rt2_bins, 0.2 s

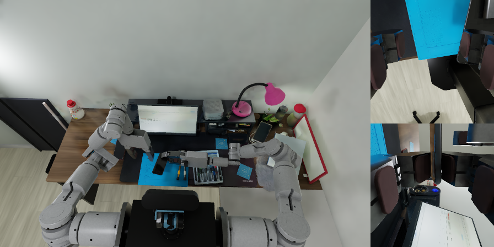R 453 112 146, 8 100 -4, 2 4 100, 16. L 422 214 207, 0 -7 -100, -19 -98 7, 94. Camera -104 -39 1334, 57 1 -82, 3 -100 1

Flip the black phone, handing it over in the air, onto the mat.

0 128 128 128 128 128 128 215 125 118 127 124 127 125 12
